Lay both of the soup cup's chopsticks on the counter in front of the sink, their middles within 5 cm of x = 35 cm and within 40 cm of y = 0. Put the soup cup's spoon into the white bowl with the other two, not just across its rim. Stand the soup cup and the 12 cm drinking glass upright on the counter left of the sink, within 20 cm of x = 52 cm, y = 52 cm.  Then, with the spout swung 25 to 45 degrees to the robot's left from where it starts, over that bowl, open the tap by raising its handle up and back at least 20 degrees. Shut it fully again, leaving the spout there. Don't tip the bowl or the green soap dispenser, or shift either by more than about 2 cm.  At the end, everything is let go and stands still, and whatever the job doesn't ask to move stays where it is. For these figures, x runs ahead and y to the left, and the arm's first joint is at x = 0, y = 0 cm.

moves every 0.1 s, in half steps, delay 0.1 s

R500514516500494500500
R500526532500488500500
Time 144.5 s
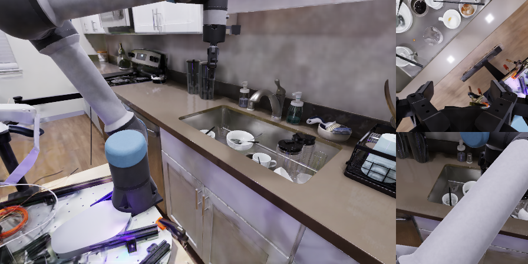C527 R516536426498600499494499400085

R501560572500474500491
R502592606500460500491
R502618636500448500484
R501636655500440500484
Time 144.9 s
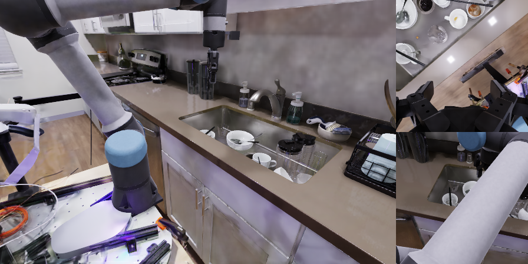C527 R516542433499600499503499400081

R498646666500436500486
R497650671500434500487
R496654674500434500487
R496654674500434500487
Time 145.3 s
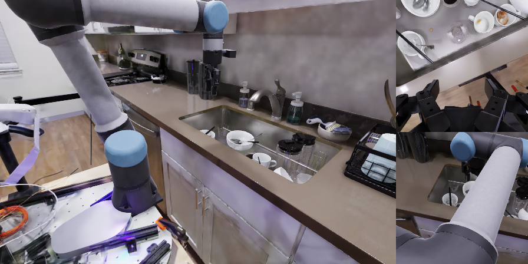C527 R517558452499600499528500404067

R496656674500434500486
R496656674500434500487
R495656673500430500484
R497656671500426500486
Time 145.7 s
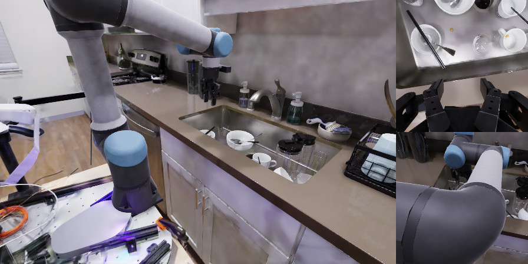C527 R517576474500600500554500416053

R498658669500422500483
R498662666500420500484
R499660647500438500491
R498658629500456500491
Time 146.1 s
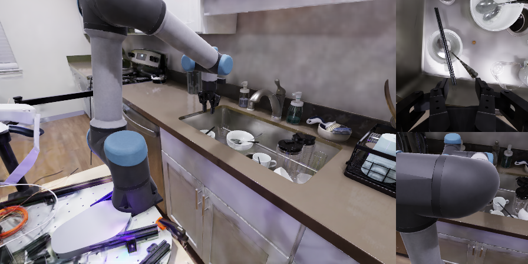C527 R518594494500600500577500436038

R498632592500476500500
R496608560500488500500
R497574534
R497546518
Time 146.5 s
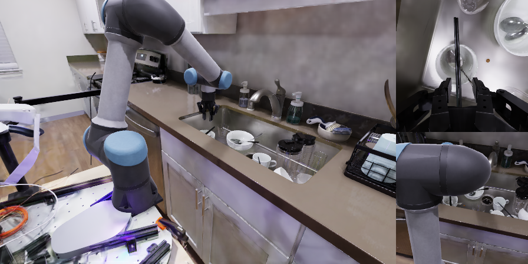C527 R518611507500600500585500448033

R498526508
R498516504
R498510501
R497506499
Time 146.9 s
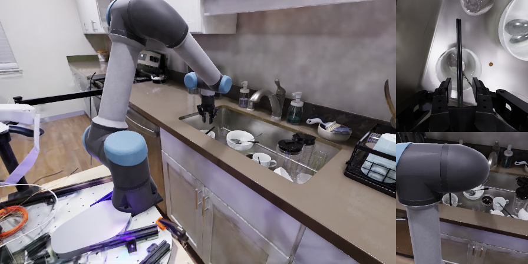C527 R517615508501600500586500448033

hold
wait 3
R497514499
R497528499
R494560501
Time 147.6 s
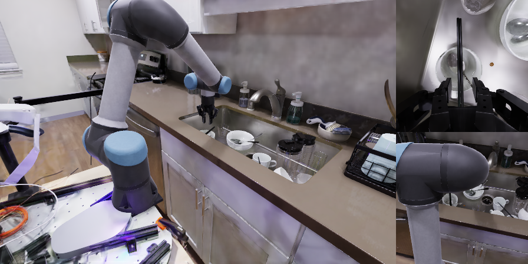C527 R517616508500600500586500448033

R492588502500502500500
R494598501
R496602500
R497584499
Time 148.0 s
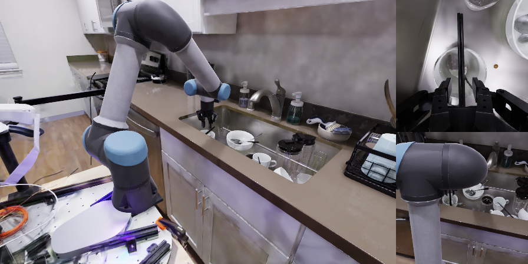C527 R516624508500600500585500448033

R497568499
R498544501
R500528500
R500514500500500500467
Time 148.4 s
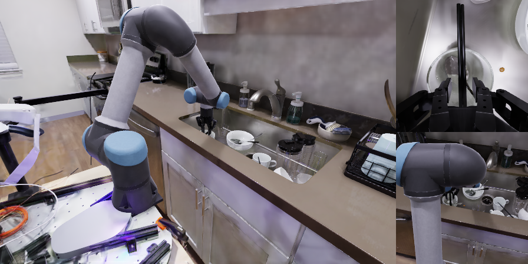C527 R516633508500600500585500447033

R500506500500500500467
R500502500500500500467
hold
R500498500500500500481
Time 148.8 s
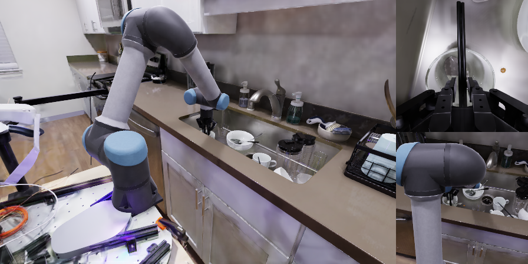C527 R516634508500600500585500447016

R500498500500500500488
R500498500500500500488
R500498500500500500488
R500480500
R500462500
R500412500
R501368502500498500490
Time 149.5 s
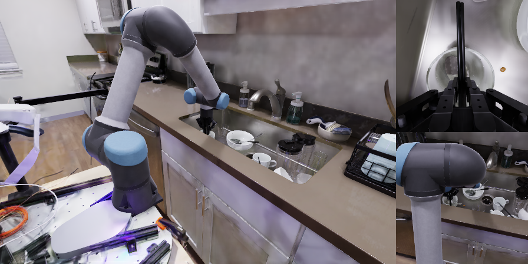C527 R516633508500600500585500447012

R501328502500486500490
R501302502500474500490
R491306473502456499490
R478320443502444499490
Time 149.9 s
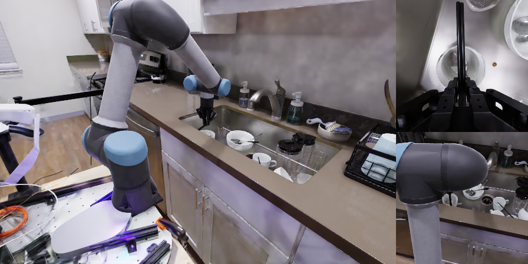C527 R516615508500600499587500452012

R463362401502418499490
R449402367502398499490
R436440338500384500490
R428466320500378500490
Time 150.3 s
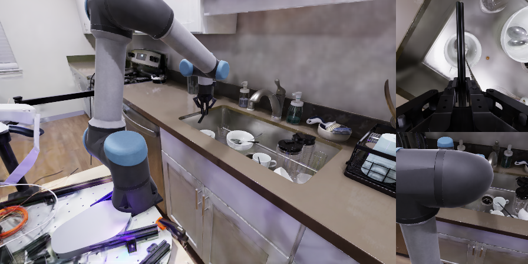C527 R512598498500600500598500481012

R425484310500374500490
R424494308500372500490
R431506329500388500490
R441516349502404499490
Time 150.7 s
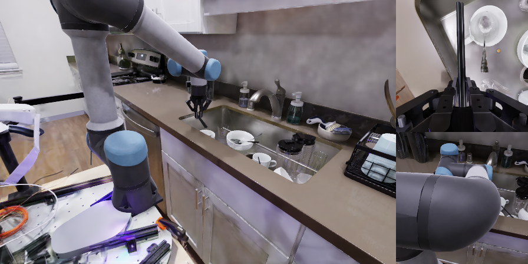C527 R503595476500600499595501533012

R456528391502436499490
R471534424502460499490
R483528456502478499490
R493520476500490500490
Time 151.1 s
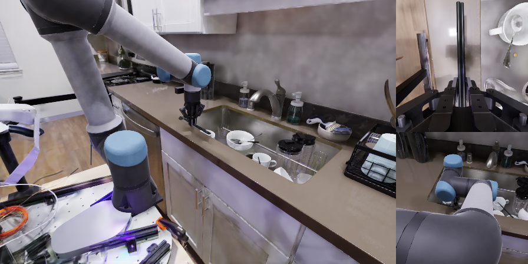C527 R497598461500600500580500560012

R497510488
R500504496
hold
hold
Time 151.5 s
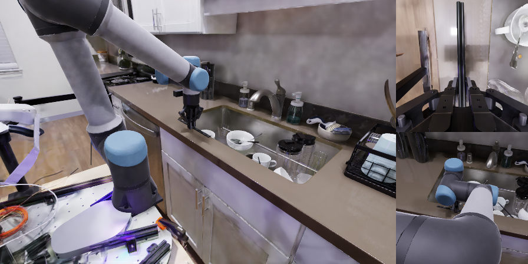C527 R496600459499600499578501563012

hold
R502510499
R503522498
R502528499
R502532499
R500526500
R500520500
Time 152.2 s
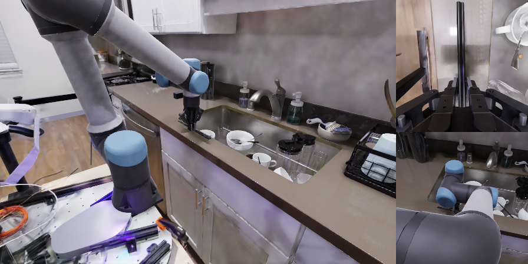C527 R496602459500600500578500563012

R500512500500500500521
R500506500500500500521
R500504500500500500521
R500502500500500500521
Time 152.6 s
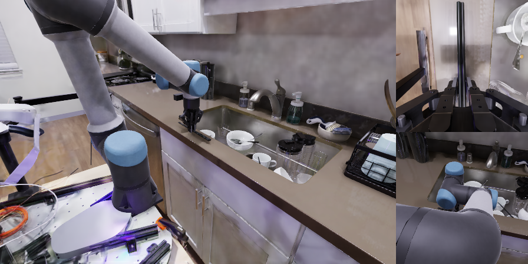C527 R496604459500600500578500563017

R500502500500500500512
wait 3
R500482500
R500466500
R525440506498494501500
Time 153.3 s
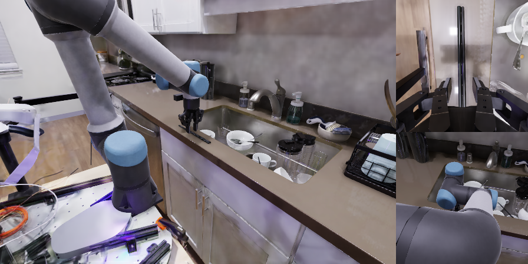C527 R496604459500600500578500563033

R552418513497486502500
R597440526494474506500
R635470536492464507500
R664502542489456509500
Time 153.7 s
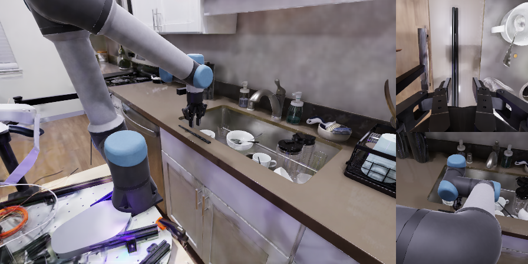C527 R502597460499600499574502567033

R681526546487452510500
R688544547486444511500
R690556546484438512500
R670570539487450510500
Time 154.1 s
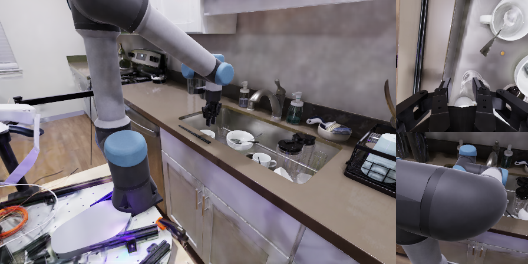C527 R522599466496600493559508580033

R648580531491466508500
R605576519496480505500
R567568511497490502500
R538546505
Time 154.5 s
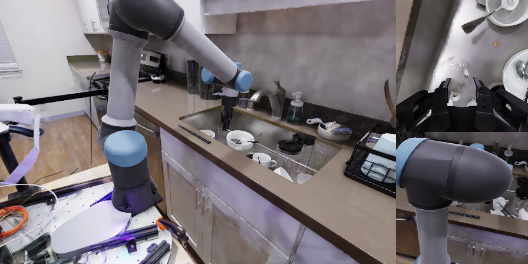C527 R540608470494599488545514588033

R520528502
R511514503
R507506500
R505502501
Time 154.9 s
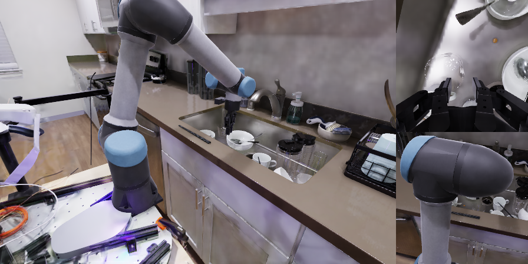C527 R543612470493599487543515589033

R505498501
R503498501
hold
hold
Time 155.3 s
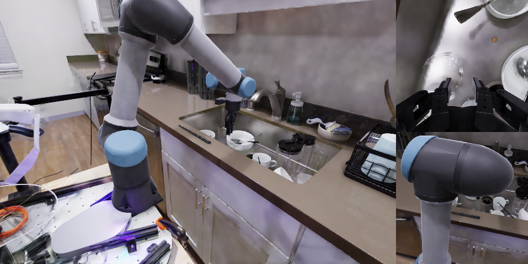C527 R544613470494599487543515589033

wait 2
R499512498
R498526497
R498556492
R496584489
R495594487
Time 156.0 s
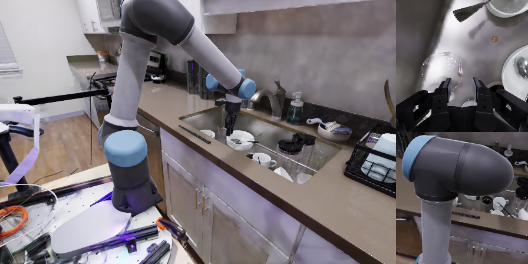C527 R544615470494599487543514589033

R494596485
R493582488
R494566490
R493546492
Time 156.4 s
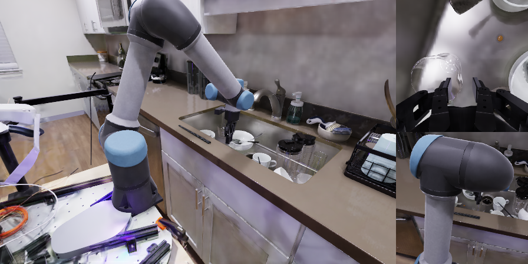C527 R544626469494599487543514589033

R494530494
R495518496501500502467
R496508498501500502467
R496504498501500502467
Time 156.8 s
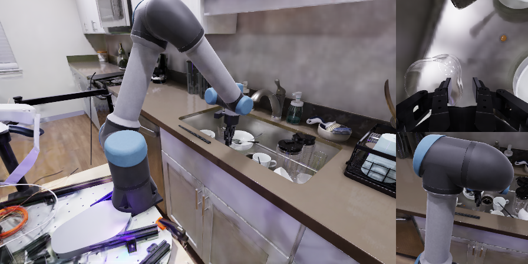C527 R544630468494599487543514589033

hold
R497496499500500500481
R497492499500500500492
R497492499500500500492
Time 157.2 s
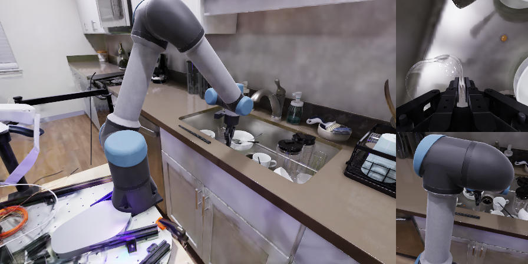C527 R544630468494599487543514589009

R497494499500500500492
R497494499
R497496499
R498496501
hold
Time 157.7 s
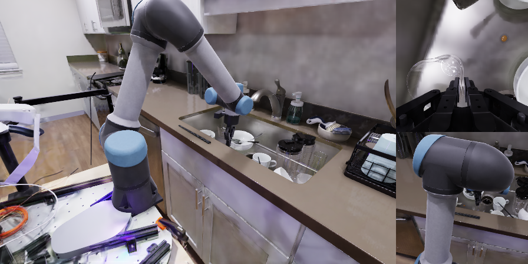C527 R543629468494599487543514589008

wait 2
R498480501
R499462503
R501414502
R501370502
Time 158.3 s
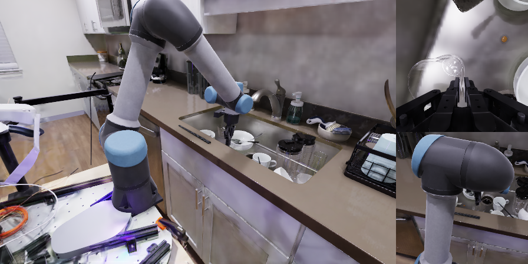C527 R543627468493599487543514589008

R504330502
R504304502
R500290504
R495284508
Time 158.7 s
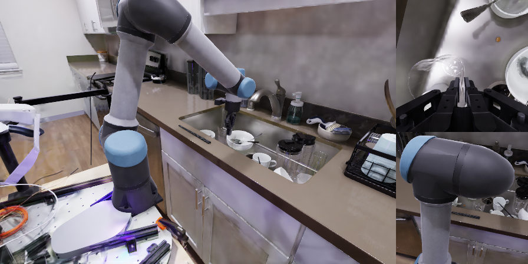C527 R543609468493599487543515589007

R475288524
R457294542
R424328573
R399358600
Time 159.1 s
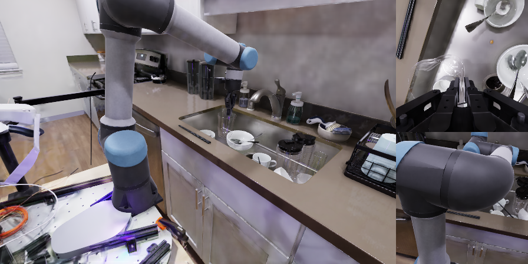C527 R541584470493599487543515589007

R375404623
R360440636
R352466646
R348484651
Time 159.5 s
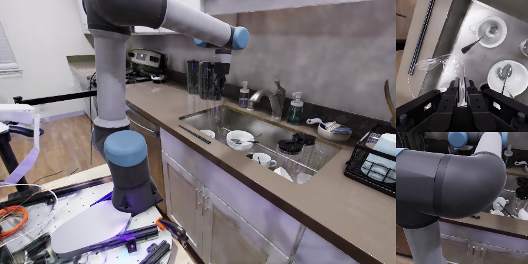C527 R527571484494599487543514589007

R345494654
R344500657
R345502659
R346504661
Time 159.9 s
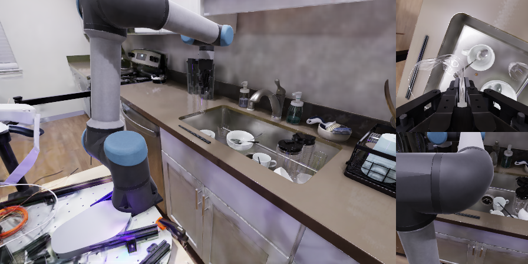C527 R508570502494599487543514589007

R349504661
R350504663
R353504664
R355504667
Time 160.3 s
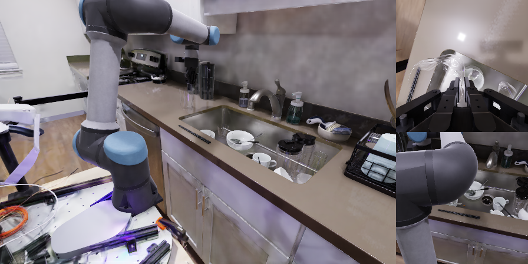C527 R490570521494599487543514589007

R356506669
R357506671
R358508672
R360510671
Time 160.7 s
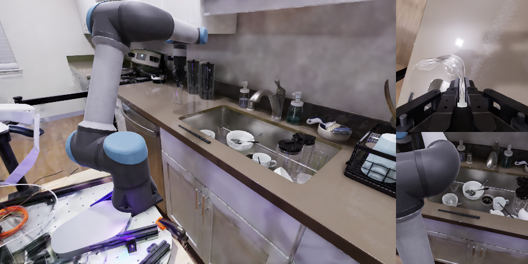C527 R473570541494599487543514589007

R370522658
R382534642
R412544606
R439550573
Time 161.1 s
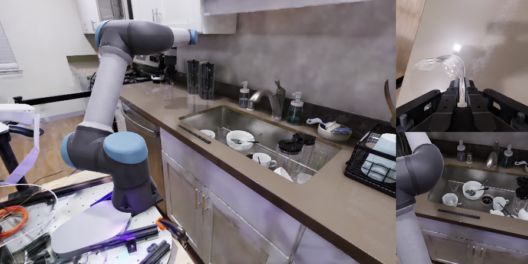C527 R458571560494599487543514589007

R463540543
R481530523
R491518512
R496512509
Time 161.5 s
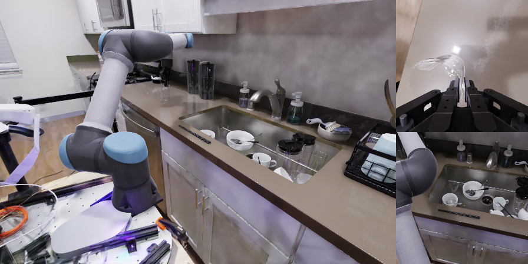C527 R452576567494599487543514589007

R499508505
R499506505
R499504505
R500502504
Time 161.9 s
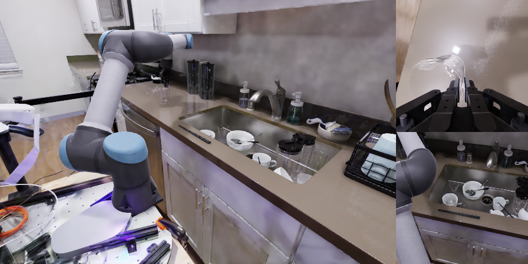C527 R452577567494599487543514589007

hold
hold
hold
hold
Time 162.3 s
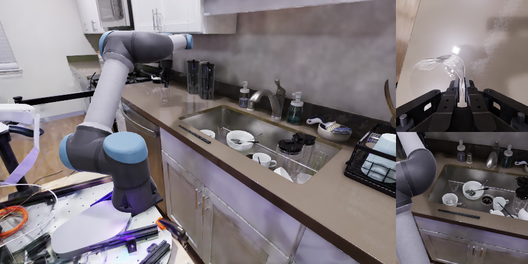C527 R452577568494599487543514589007

hold
R501512497
R501524497
R501530497
R501532497
R501524497
R501516497
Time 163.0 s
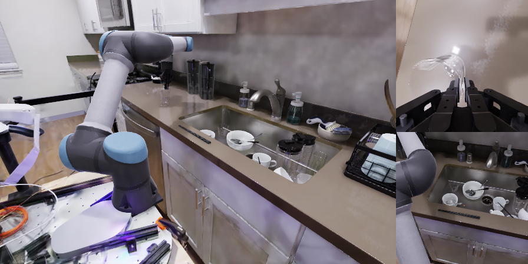C527 R452580568494599487543514589007

R501508497500500500526
R501500497500500500526
R501498497500500500526
R501496497500500500526
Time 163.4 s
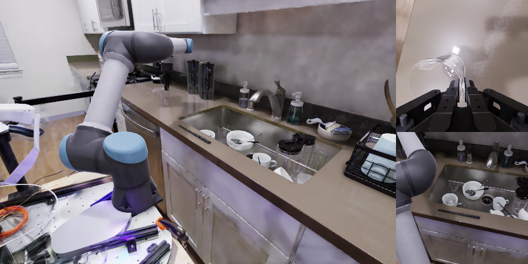C527 R452582568494599487543514589013

R499496498500500500515
hold
hold
hold
